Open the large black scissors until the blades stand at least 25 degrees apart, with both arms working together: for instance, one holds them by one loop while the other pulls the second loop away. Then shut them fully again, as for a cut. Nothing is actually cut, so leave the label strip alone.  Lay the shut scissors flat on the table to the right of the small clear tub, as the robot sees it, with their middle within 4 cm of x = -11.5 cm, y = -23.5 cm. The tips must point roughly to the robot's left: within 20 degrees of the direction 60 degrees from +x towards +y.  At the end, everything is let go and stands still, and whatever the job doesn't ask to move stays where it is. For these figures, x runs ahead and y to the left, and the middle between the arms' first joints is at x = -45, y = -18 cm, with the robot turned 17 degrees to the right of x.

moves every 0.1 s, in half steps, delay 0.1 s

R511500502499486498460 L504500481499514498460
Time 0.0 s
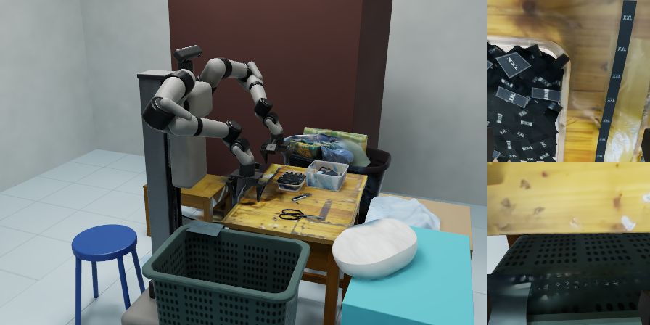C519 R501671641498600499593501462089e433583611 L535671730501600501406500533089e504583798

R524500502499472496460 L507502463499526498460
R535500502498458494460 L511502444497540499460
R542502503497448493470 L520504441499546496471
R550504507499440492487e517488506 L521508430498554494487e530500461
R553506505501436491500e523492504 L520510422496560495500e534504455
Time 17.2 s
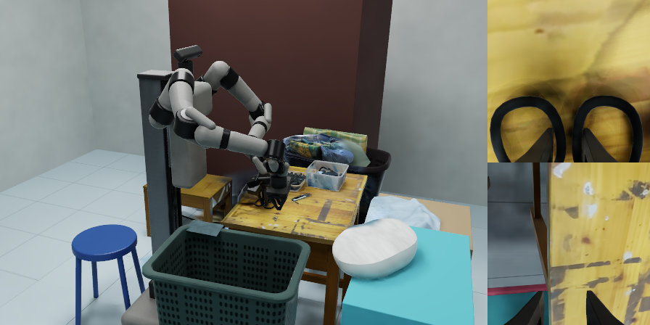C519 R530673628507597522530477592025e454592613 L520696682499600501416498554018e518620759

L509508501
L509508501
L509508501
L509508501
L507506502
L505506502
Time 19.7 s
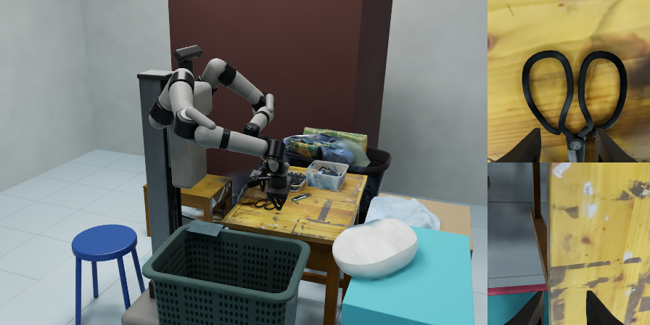C519 R530673628507597522530477592025e454592613 L523680682502600501415501553033e521610760

L484488497
L481490496
L481490496
L481490496
L486492497
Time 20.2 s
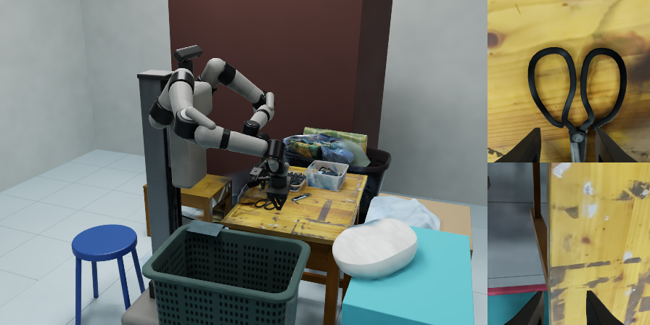C519 R530673628507597522530477592025e454592613 L522679682501600501415500553033e522609760

L493496498
L496496500
hold
hold
hold
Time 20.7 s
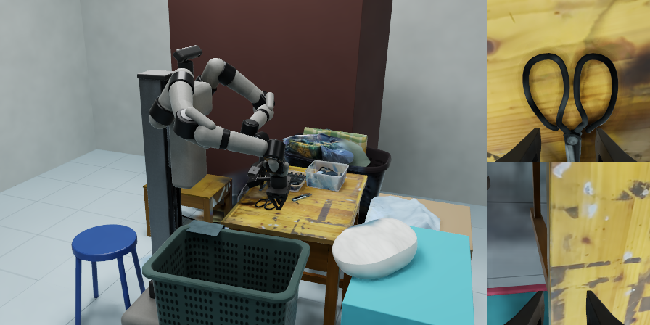C519 R530673628507597522530477592025e454592613 L521679681500600500416500554033e522609760

hold
hold
hold
hold
hold
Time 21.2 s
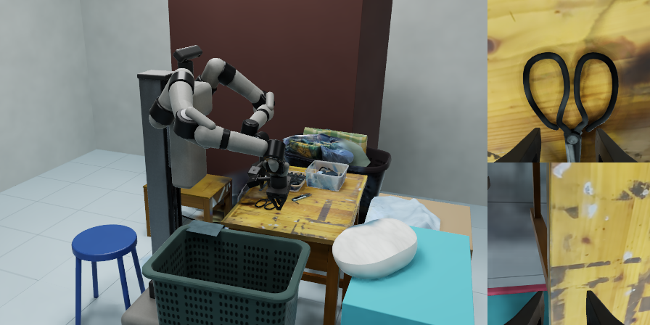C519 R530673628507597522530477592025e454592613 L521679681500600500416500554033e522609760

hold
hold
hold
hold
hold
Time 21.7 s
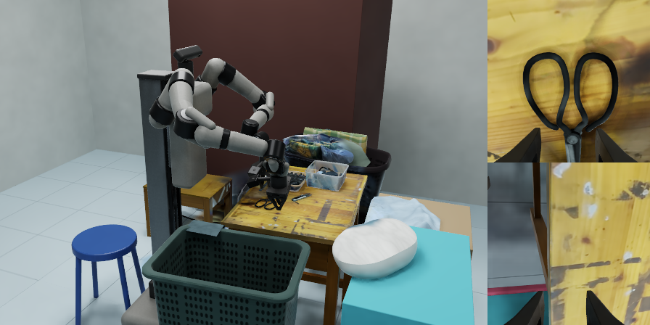C519 R530673628507597522530477592025e454592613 L521679681500600500416500554033e522609760

hold
hold
hold
hold
hold
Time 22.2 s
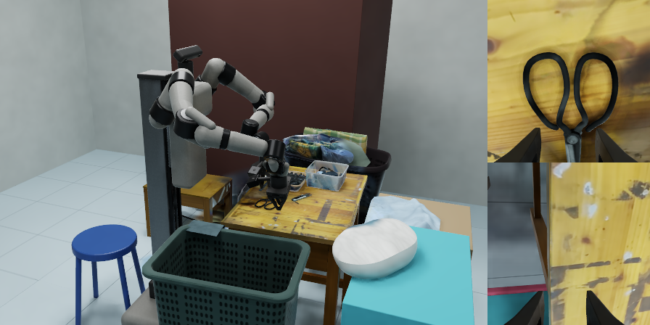C519 R530673628507597522530477592025e454592613 L521679681500600500416500554033e522609760

done
